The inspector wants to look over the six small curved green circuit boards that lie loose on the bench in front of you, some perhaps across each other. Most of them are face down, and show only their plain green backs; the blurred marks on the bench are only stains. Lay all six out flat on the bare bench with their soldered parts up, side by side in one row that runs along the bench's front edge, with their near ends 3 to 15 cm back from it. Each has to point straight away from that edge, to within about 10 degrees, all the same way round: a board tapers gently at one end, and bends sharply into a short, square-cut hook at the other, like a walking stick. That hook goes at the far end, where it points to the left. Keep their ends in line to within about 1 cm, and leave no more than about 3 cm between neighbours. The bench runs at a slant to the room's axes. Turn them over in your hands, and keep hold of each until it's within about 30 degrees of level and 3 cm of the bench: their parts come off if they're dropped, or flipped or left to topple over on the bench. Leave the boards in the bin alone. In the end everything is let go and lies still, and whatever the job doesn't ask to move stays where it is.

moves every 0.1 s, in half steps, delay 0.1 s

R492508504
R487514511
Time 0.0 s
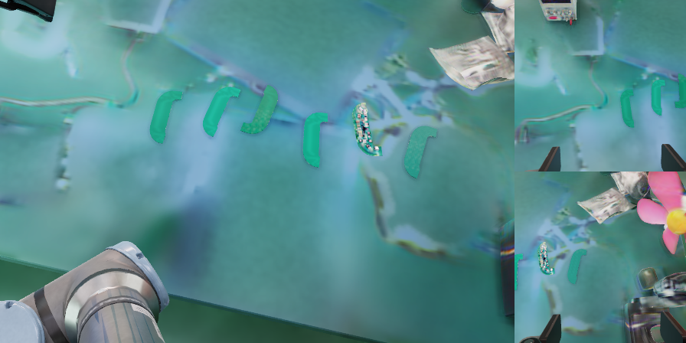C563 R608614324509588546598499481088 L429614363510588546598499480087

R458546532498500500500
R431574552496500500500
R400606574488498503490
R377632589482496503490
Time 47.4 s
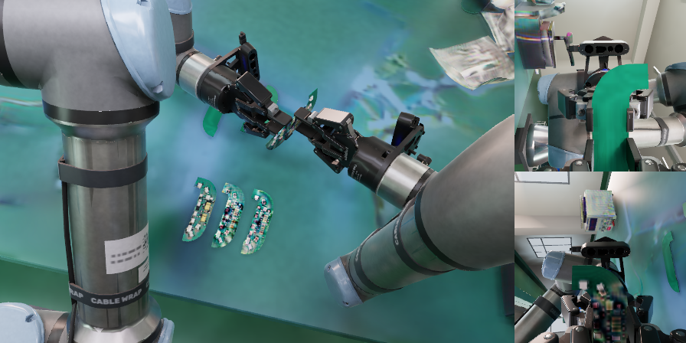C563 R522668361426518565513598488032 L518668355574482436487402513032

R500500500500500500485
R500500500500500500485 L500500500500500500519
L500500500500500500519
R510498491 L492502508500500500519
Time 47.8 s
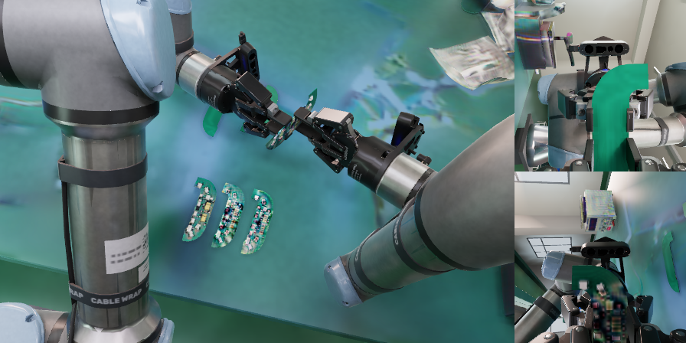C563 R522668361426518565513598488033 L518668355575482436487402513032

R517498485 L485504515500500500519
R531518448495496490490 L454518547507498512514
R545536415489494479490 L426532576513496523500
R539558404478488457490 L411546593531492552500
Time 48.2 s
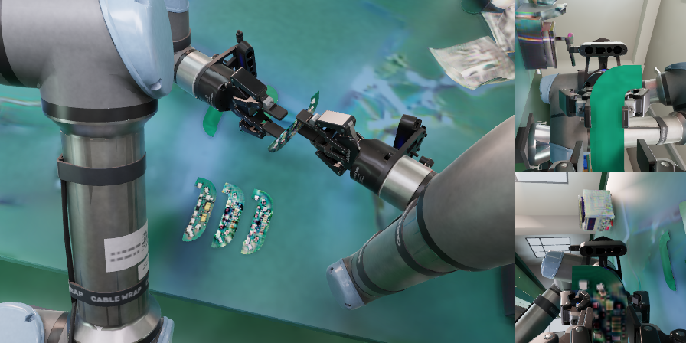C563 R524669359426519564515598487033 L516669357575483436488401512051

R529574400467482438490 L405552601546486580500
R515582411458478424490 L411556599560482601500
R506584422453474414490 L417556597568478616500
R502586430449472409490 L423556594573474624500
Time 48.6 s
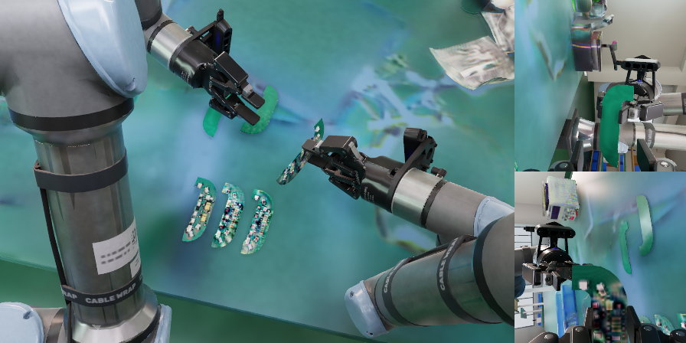C563 R527677349429543556537590477033 L506675367577516438516401495051

R498586434447470403490 L427556594577472630500
R496594436442468393490 L429558594581470634500
R494600434438464383490 L431560594583470634500
R492616432433462375490 L429570598583470630500
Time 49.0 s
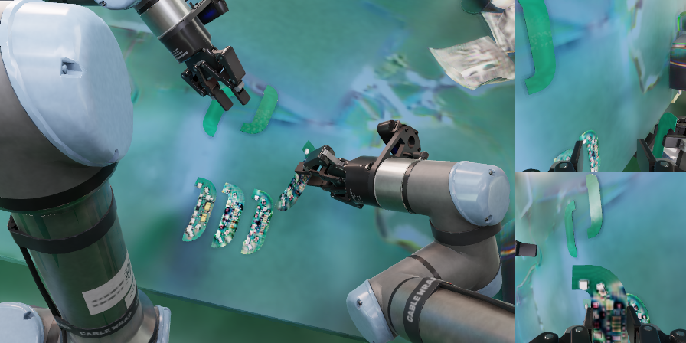C563 R526687343444573539566568467033 L497684377557570457565430471051

R492630430429460370490 L427578600581472626500
R494632436440464387490 L439586587566476599500
R495632444451470407490 L450590573550482573500
R500604460466478436490 L467576550532488544500
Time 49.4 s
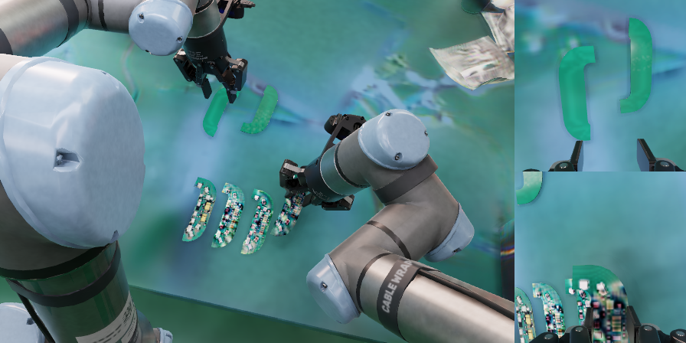C563 R524701336479597512591524465033 L488694388515598489592482465051

R501576474480486461490 L480560529517494525500
R501546486491492480490 L491538515509498512500
R500526494495496490490 L496522506504498506500
R500512496 L498512502
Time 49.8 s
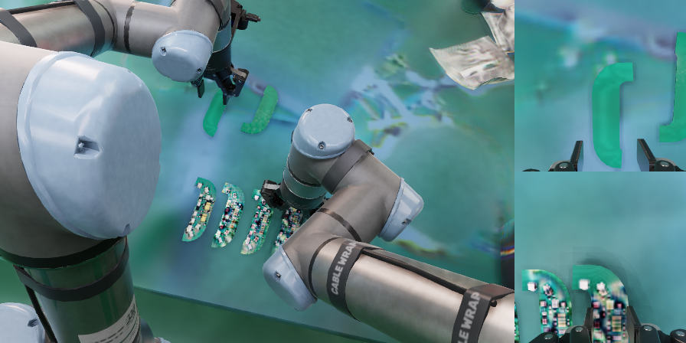C563 R524712332499600500596501471033 L485702393501600499595499468051

R500506498 L500506500
hold
hold
hold
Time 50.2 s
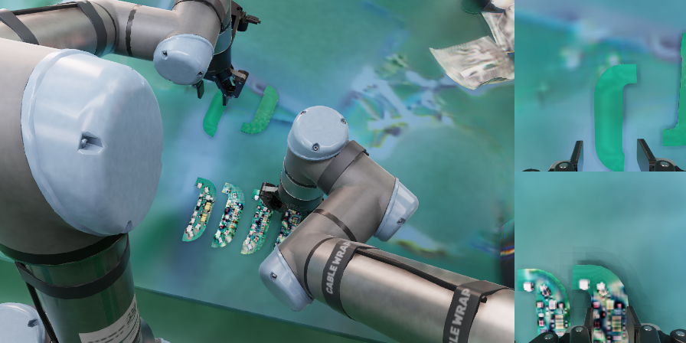C563 R524713332501600500596499471033 L484703393500600500595500468051

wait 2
R502504500 L500506500
R502508500 L500510500
R502512500500498500490 L500528500500500500492
R502518498 L500542498500500500492
R502516498 L500552498500500500488
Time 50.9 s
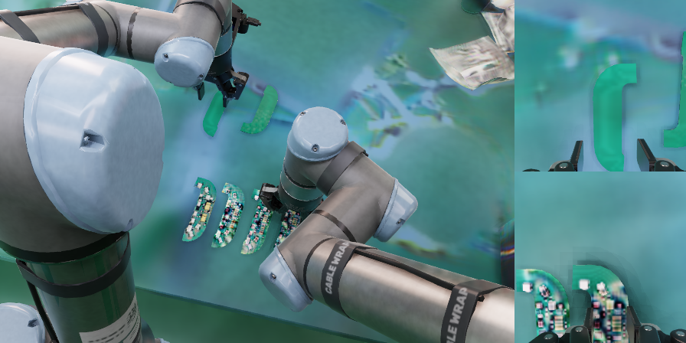C563 R524714332501600500596499472033 L485705393500600500595500468051

R502512498 L498558498500500500488
R502508500 L498554500500500500494
R502504500 L498550500
L498540500
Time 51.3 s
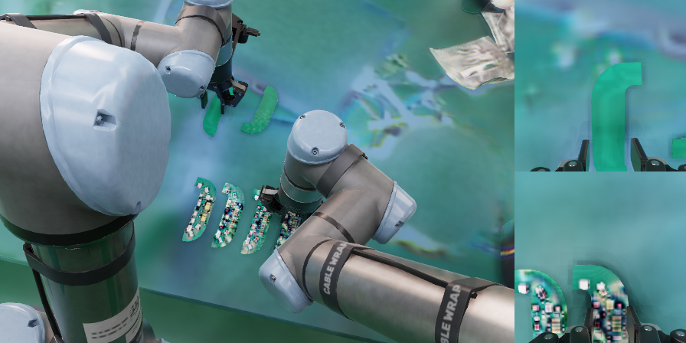C563 R524715332501600500596499472033 L485711393500600500595500468039

L498530500
L498520500
L500514500
L500508502
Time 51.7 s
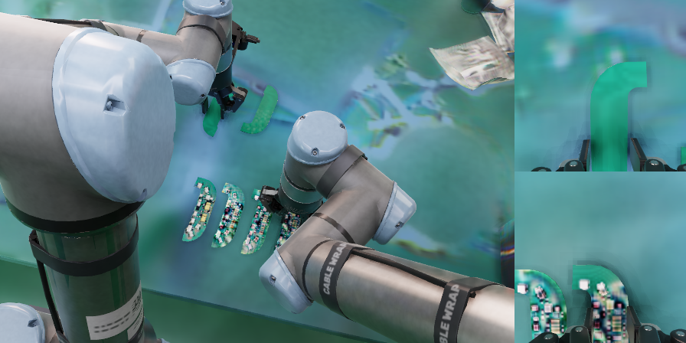C563 R524715332501600500596499472033 L485715393500600500595500468039

L500504502
hold
hold
hold
R498500500500498500514 L500502500500500500478
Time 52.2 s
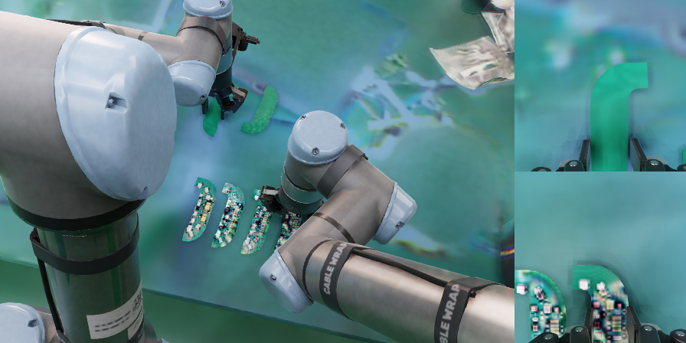C563 R525715332501600500596499472033 L485716393500600500595500468039

R498500500500498500512 L500502500500500500478
R498500500500498500512 L500502500500500500478
R500500500500500500512
L498496498498500500485
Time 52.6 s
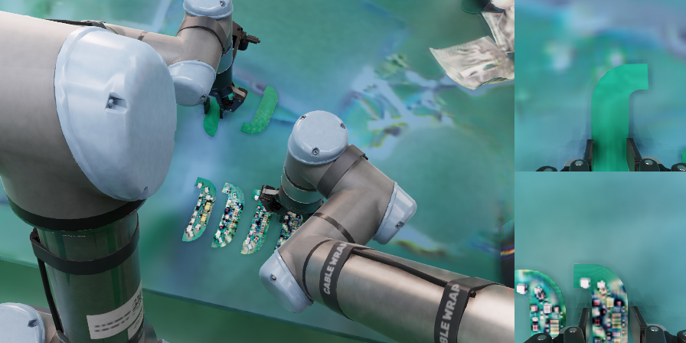C563 R525715332501600500596499473043 L485716393500600501595500468032

L498496498498500500485
L498496498498500500485
hold
hold
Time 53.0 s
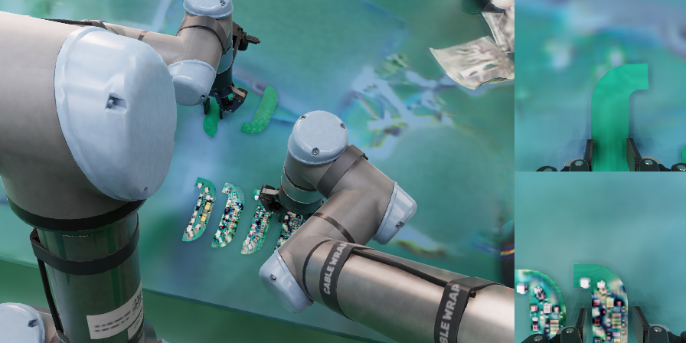C563 R525715332501600500596499473044 L485716393500600500595500468032

hold
hold
hold
hold
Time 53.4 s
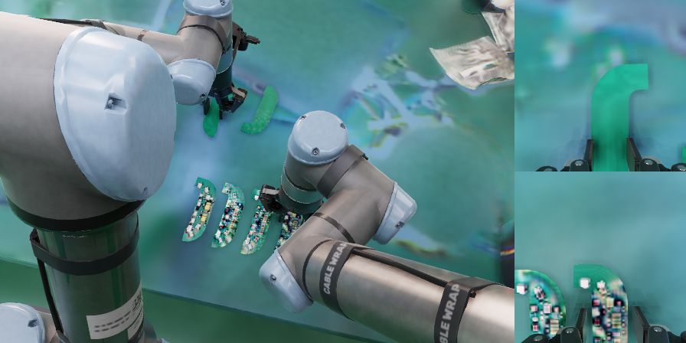C563 R525715332501600500596499473044 L485715393500600499595500468032

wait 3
R500488500 L502490498
R500478500 L502478498
R506434506507504514500 L519436479493502488490
R513392513516508527500 L534398462487504479490
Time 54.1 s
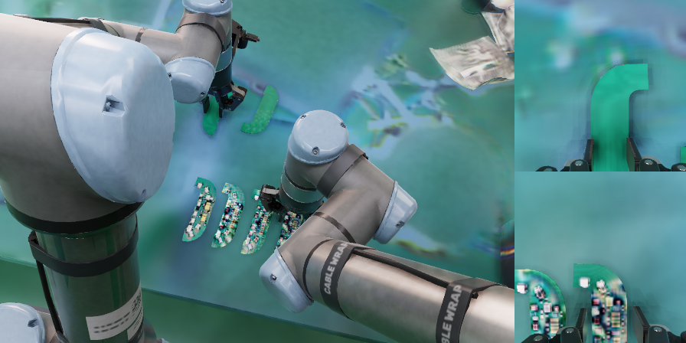C563 R525714332501600500596499472044 L485714393500600500595500468032

R519368521531516556500 L555376439469512446490
R525360525545524582500 L568368424451516417490
R528368529556530599500 L575374416436520389490
R528376531560532609500 L579382416427522372490
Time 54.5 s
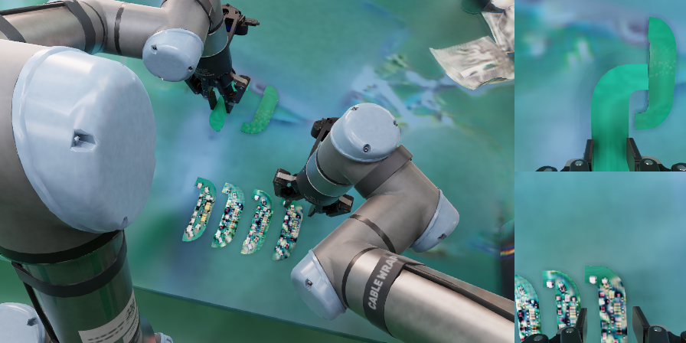C563 R526701335481598511592521468044 L490701386518597487591478465032

R530388528560532609506 L578390420422522364490
R529394526560532605506 L576396426422520360490
R531400524558530599507 L574400430422520360490
R531402526556530599506 L572402432422518362490
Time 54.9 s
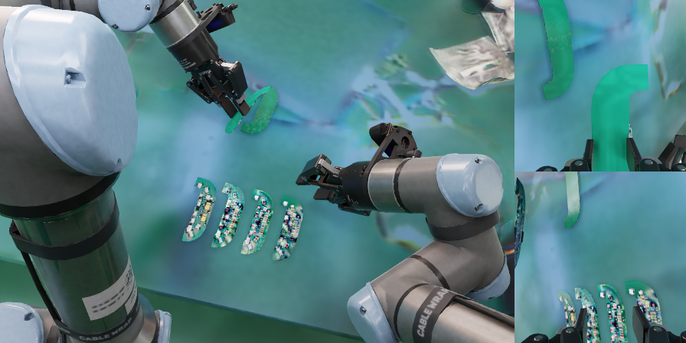C563 R528688339447576537569564467047 L500688375561565454560425473032

R534390536558530601500 L578400424425516370490
R536380544558530603500 L585396413427516376490
R527382559551526589500 L587402411441512403490
R518386569542520574500 L589408409456508428490
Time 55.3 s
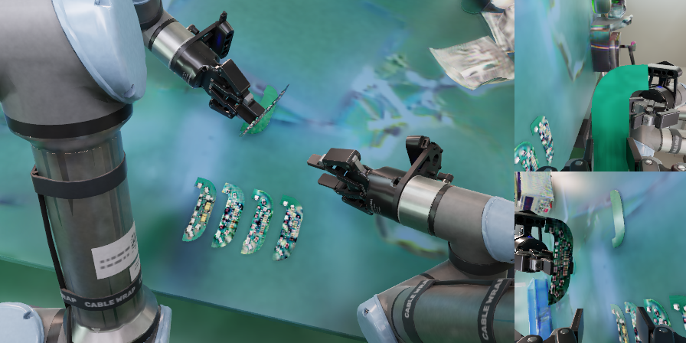C563 R531679344431548555541588475051 L508678365576512436513401496032

R509410562533514556500 L572428430472502455490
R501440548520508535500 L553450449483500475490
R498468528511504519500 L534472468491500488490
R497486516505502510500 L519486481496500494490
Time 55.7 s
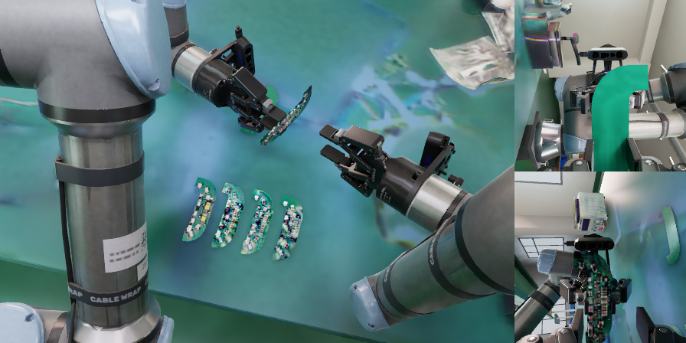C563 R532667351427521565516598487051 L517668357574485435489401510032

R498494508 L511494487
R498498504 L506498492
L504500494
L502500496
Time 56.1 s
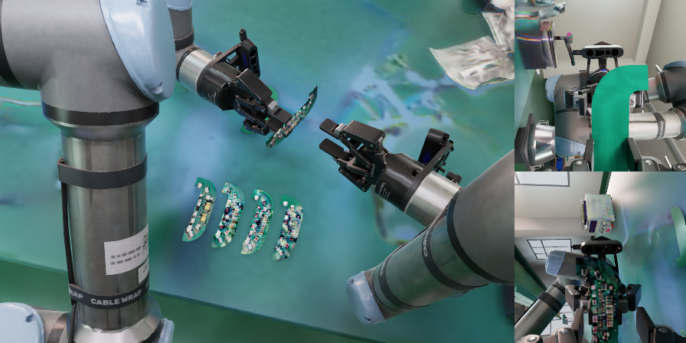C563 R531666353427518565513598488051 L518667355574483435487401511032

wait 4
R496500502
R490500507
R477502519502500500500
R466504532
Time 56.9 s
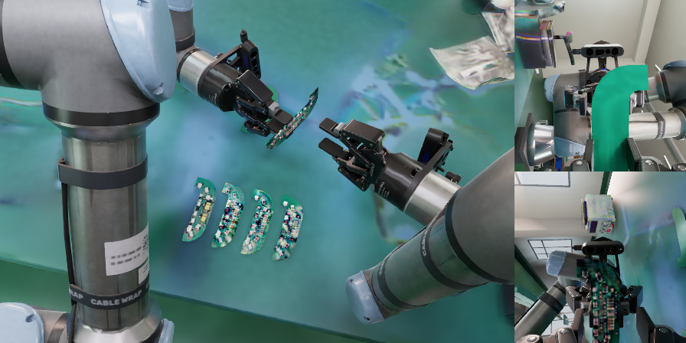C563 R531666353427518566513598488051 L519667355574483435487402512032

R456506540
R452508545
R456508540502500500494
R462508534502500498494
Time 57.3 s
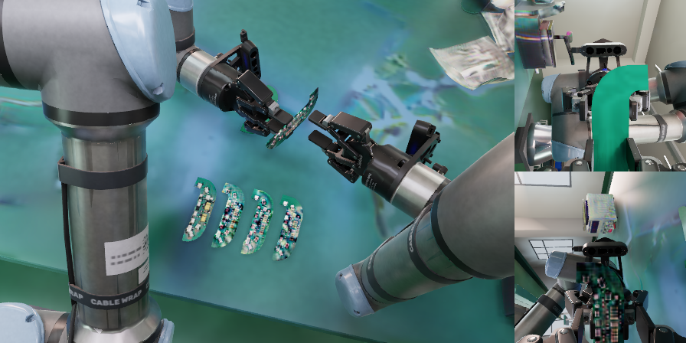C563 R526666357427517566513599489051 L519667355574483435487402512032

R473506524500500498491
R481504517500500498491
R489504511500500500490
R494502506500500500491
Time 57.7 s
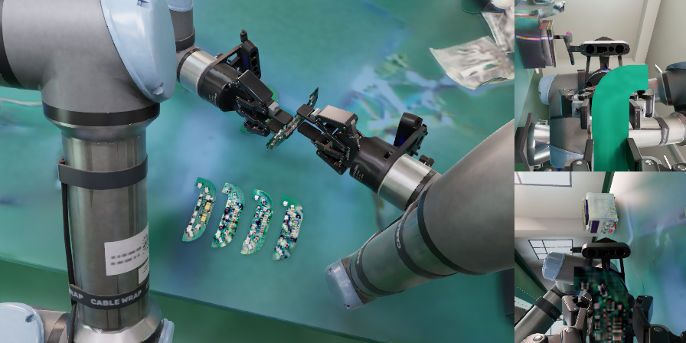C563 R523667361427517566514598489043 L519667355574483435487402512032

R498502504500500500476
R500500502500500500476
R500500500500500500482
R500500500500500500483
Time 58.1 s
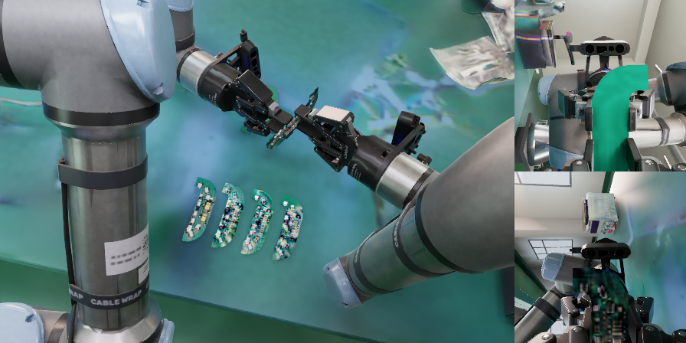C563 R522667361427517566514598489034 L519667355574483435487402512032

R500500500500500500485
R500500500500500500485
R500500500500500500485 L500500500500500500519
R502500500 L500500500500500500519
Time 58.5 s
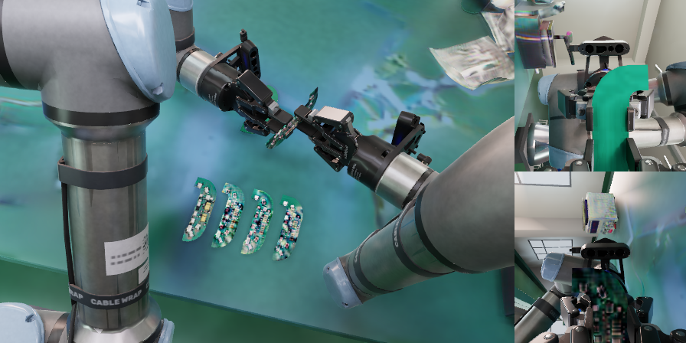C563 R522667361427517566514598489033 L519667355574483435487402511032

R510498491 L492502508500500500519
R517498485 L485506515500500500519
R541514450495496490490 L471520548518498497514
R564532418489494481490 L458532578536496494500
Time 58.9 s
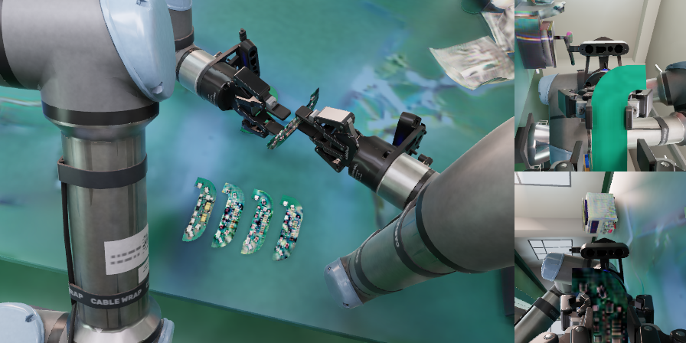C563 R523668361427518566514598489033 L518667356574483435487401511051

R567554404478488457490 L459542590573496488500
R563572398465482440490 L465546594605498482500
R551580407458478424490 L475544586629506479500
R541584416451474417490 L484540579643512476500
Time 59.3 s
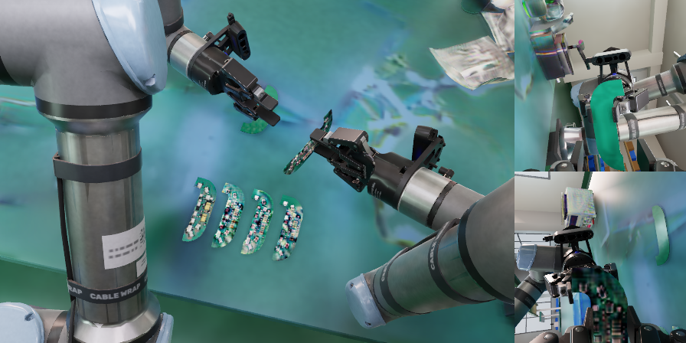C563 R530673351428534561529594482033 L513672365575497433483403486051

R536586422449472411490 L490536571649524474500
R532590424445470403490 L494536566651534474500
R530600424438466391490 L497534560649548476500
R530610422431464380490 L499534556647558480500
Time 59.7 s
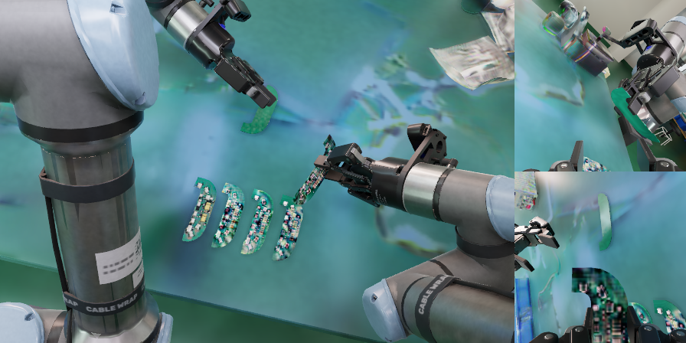C563 R534682344439564546557576470033 L512677373571530436470431435051

R532630418427460370490 L499534554643570484500
R533646414422458364490 L501532552640578488500
R532648420433462381490 L501534552632590493500
R530646430447468403490 L503534552626598497500
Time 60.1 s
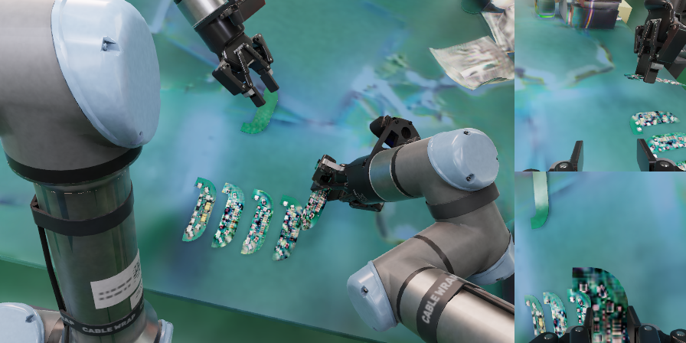C563 R535696337466592521585539464033 L511682380558562447446481418051

R525614447464476432490 L503536552618606504500
R516580467480484459490 L503536554613614510500
R509548481489492479490 L505540554603620518500
R504528492495496488490 L505542556598626525500
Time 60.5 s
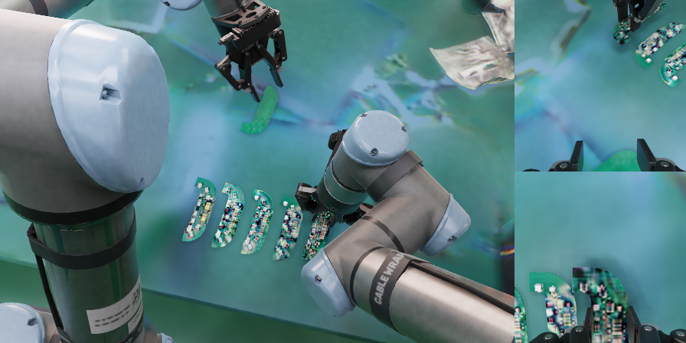C563 R538710330497600502595503470033 L511687386538585464416516449051

R502514496498498494490 L507550558586626531500
R502508498 L509556560576626538500
R502504498 L509570554558604535500
L511582547542584532500
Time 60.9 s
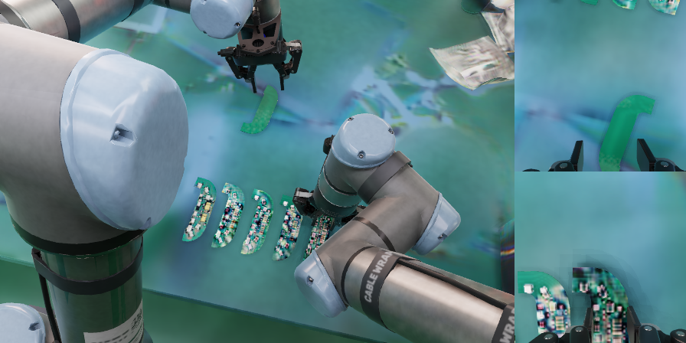C563 R539713330500600500596500471033 L512693393513598487401514505051

L508572534525554523500
L505558522515534513500
L503540512506518508500
L502524504504508504500
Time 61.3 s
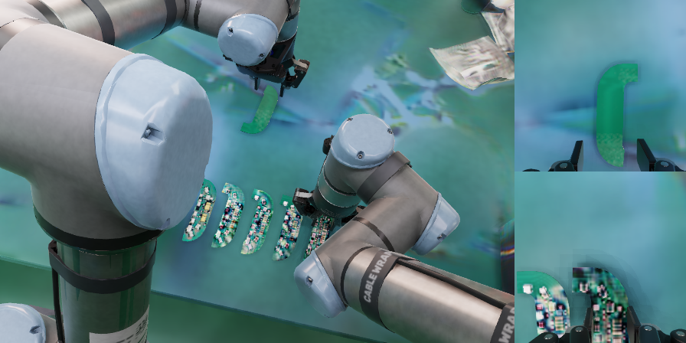C563 R539713330501600500596499471033 L513701398501600499405501532051

L502514502
L502508500
L500504498
L500504498
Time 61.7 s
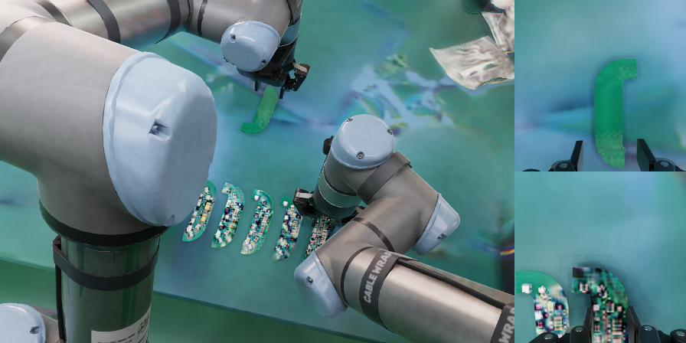C563 R539713330501600500596499471033 L513703399500600500406500535051

hold
hold
hold
hold
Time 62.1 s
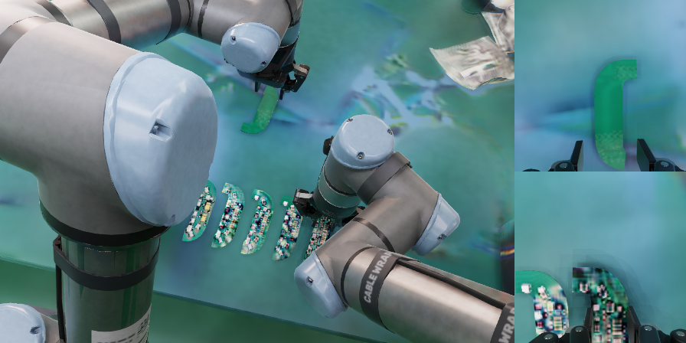C563 R539713330501600500596499471033 L513704398500600500406500535051

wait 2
R498502500 L500504500
R500506500500498500490 L500510498
R500512500 L498526498500500500492
R500518500 L498542496500500500492
R502516500 L496552496500500500488
R502514500 L496556496500500500488
R502510498 L496552496500500500494
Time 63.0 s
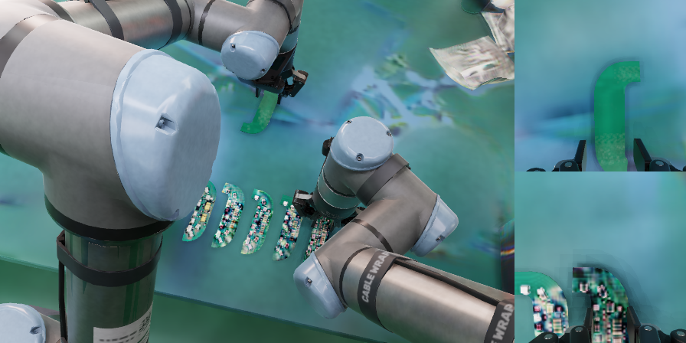C563 R539714330501600500596499472033 L513708398500600500406500535044

R502506498 L498548498
R502504498 L498538500
R500504500 L498530500
L498522500
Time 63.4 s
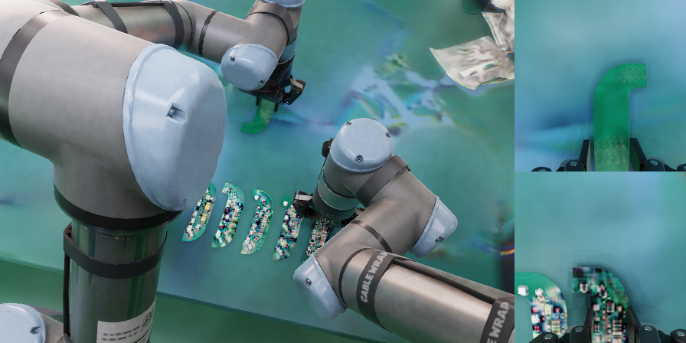C563 R539715330501600500596499472033 L513714397499600500406500535039

L498514500
L498508500
L498504502
hold
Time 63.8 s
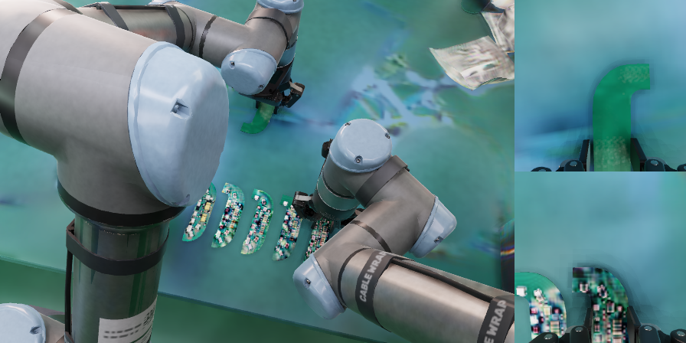C563 R539715329501600500596499472033 L513716397500600500406500535039

hold
R500498500500498502514 L498502500498500500478
R500496500500498502512 L498502500498500500478
R500496500500498502512 L498502500498500500478
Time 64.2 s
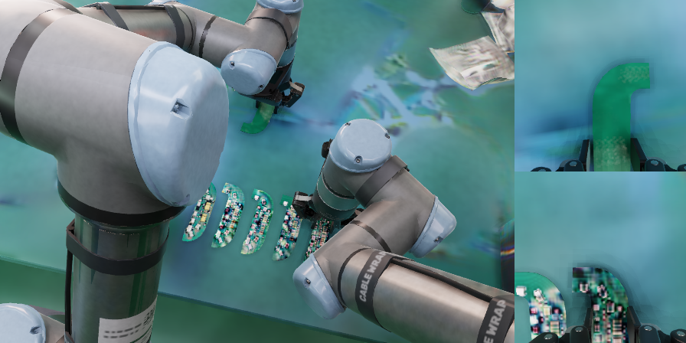C563 R539716329501600500596499472033 L513716397500600500406500535039

R500498500500500500512
L498496496500500500485
L498496496500500500485
L498498498500500500485
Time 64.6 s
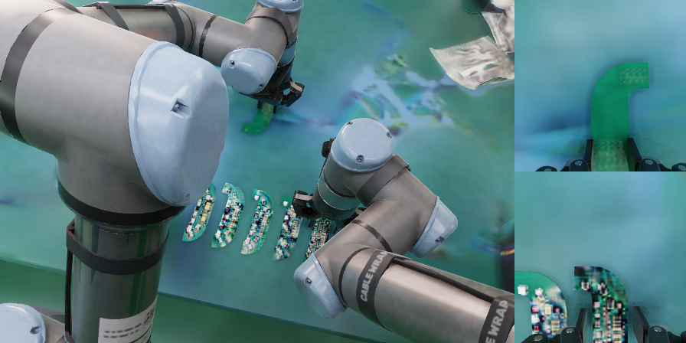C563 R539715330500600500596500473044 L513716397500600500406500535033

L498498498
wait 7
R500488500 L498486498
R500478500 L498474496
R500432508512494507500 L501434478484490501490
R501388514525490515500 L504398462470482502490
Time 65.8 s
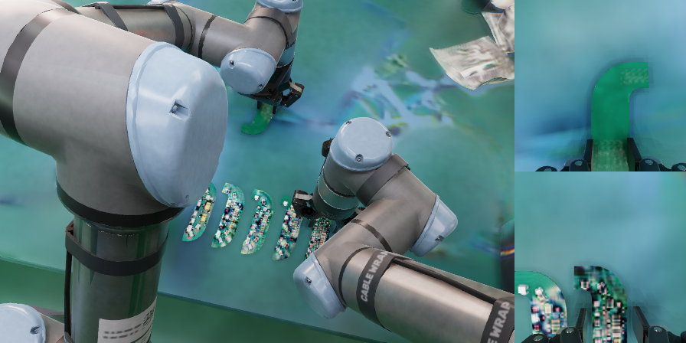C563 R539714330501600500596499473044 L513715397500600499406500535033

R499362524554478533500 L509382445440460501490
R500352530579468548500 L510380431412444503490
R496360534597460559500 L510390427390428504490
R496370534608456564500 L512400423374420505490
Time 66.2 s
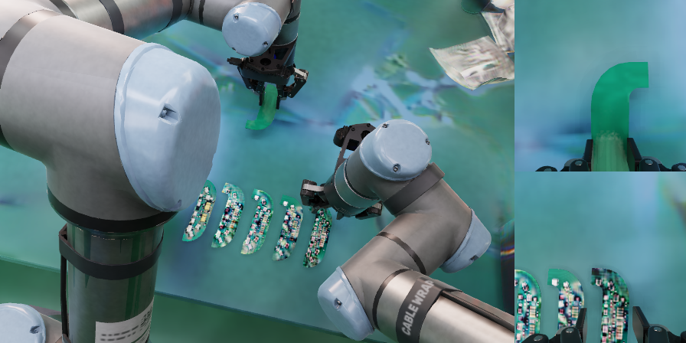C563 R538700333488598518597515482044 L513703391501597478403506522033

R498382532606458562506 L512408425366414505490
R498390528601460561506 L514412429360410506490
R498394528599462559507 L514416431358408506490
R498396530597462557506 L516420435358408506490
